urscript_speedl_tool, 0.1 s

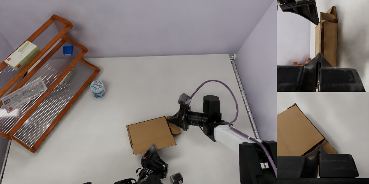R 149 858 309, -88 37 29, 38 21 90, 0. L 74 839 181, 49 29 82, 9 92 -38, 1. Camera 918, 1 89 46, 100 -1 0

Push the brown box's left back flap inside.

speedl(in_tool([-0.004, -0.017, 0.014, 0.03, 0.00, 0.01]), a=5) # right
rq_move(255) # right
speedl(in_tool([0.004, -0.049, -0.008, -0.24, 0.00, -0.24]), a=5) # left
rq_move(255) # left
